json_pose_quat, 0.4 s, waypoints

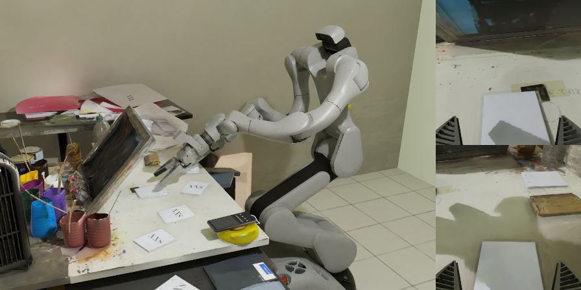R 410 -181 53, 77 -23 -60, -28 -96 0, 107. L 602 -7 58, 80 -1 -60, -5 -100 -6, 106. Base. Camera 973 1638 812, -33 -88 -34, -93 36 0
{"right": {"position": [0.410, -0.181, 0.053], "rotation": [0.065, 0.886, -0.126, 0.441], "gripper": 0.107}, "left": {"position": [0.602, -0.007, 0.058], "rotation": [0.014, -0.893, 0.038, -0.449], "gripper": 0.106}, "base": [0.000, 0.000, 0.000]}

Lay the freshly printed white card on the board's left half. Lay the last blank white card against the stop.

{"right": {"position": [0.407, -0.181, 0.047], "rotation": [0.070, 0.886, -0.131, 0.440], "gripper": 0.108}, "left": {"position": [0.607, -0.010, 0.050], "rotation": [0.006, -0.896, 0.008, -0.443], "gripper": 0.107}}
